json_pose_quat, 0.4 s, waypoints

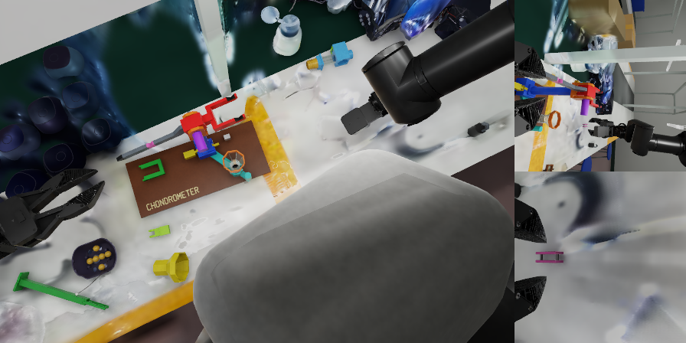R 335 -439 52, 7 -49 -87, 99 13 0, 40. L 355 283 243, 29 -94 -18, -96 -29 0, 22. Camera 145 34 873, 19 -7 -98, -34 -94 0
{"right": {"position": [0.335, -0.439, 0.052], "rotation": [0.193, 0.638, 0.727, -0.168], "gripper": 0.040}, "left": {"position": [0.355, 0.283, 0.243], "rotation": [0.380, 0.616, -0.459, 0.515], "gripper": 0.022}}

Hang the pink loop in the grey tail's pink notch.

{"right": {"position": [0.336, -0.463, 0.014], "rotation": [0.193, 0.638, 0.726, -0.170], "gripper": 0.038}, "left": {"rotation": [0.380, 0.616, -0.460, 0.515], "gripper": 0.024}}
